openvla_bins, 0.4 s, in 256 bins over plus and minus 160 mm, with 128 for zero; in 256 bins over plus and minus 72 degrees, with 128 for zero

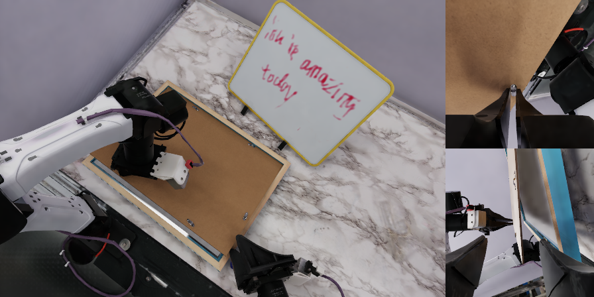R 40 216 626, -28 -77 58, -20 64 75, 66. L -221 54 662, -18 58 79, -22 76 -61, 7. Camera 771, 1 -32 -95

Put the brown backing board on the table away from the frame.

128 128 128 128 128 128 192 128 129 128 128 128 128 0
